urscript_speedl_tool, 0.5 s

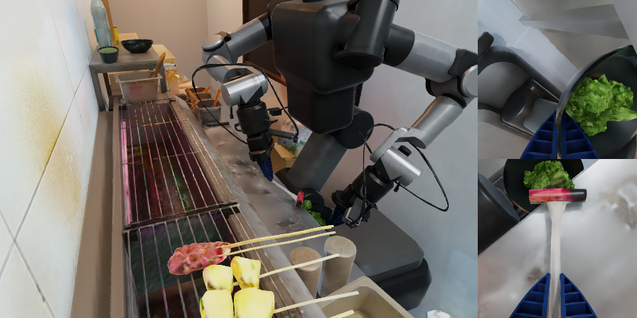R 91 499 800, 29 95 -10, -34 1 -94, 9. L 299 641 745, -42 89 17, -83 -45 33, 3. Camera 583, 0 48 88, 100 1 0

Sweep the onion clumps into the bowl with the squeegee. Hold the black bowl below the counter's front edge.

speedl(in_tool([0.068, 0.000, -0.035, 0.00, 0.00, 0.00]), a=5) # right
rq_move(255) # right
speedl(in_tool([0.000, 0.000, 0.000, 0.00, 0.00, 0.00]), a=5) # left
rq_move(255) # left
